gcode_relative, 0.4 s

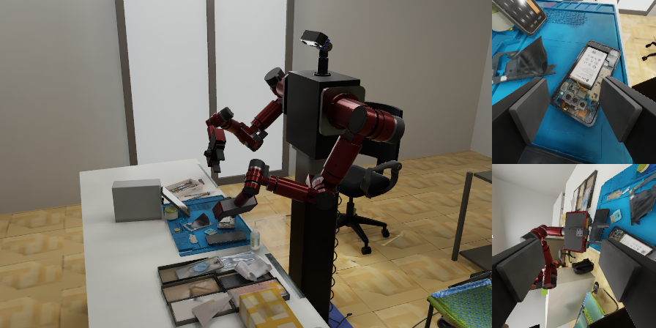R 450 -9 223, 15 92 -36, 16 -38 -91, 55. L 467 127 53, 11 -71 -69, -99 -16 0, 50. Camera 953 1673 862, -33 -88 -34, -94 35 0

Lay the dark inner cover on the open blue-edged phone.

T1 G91 G1 X18.5 Y-62.4 Z98.6 A19.3 B7.5 C-3.1 S56.1
T2 G91 G1 X0.0 Y0.0 Z0.0 A0.0 B0.0 C0.0 S50.4
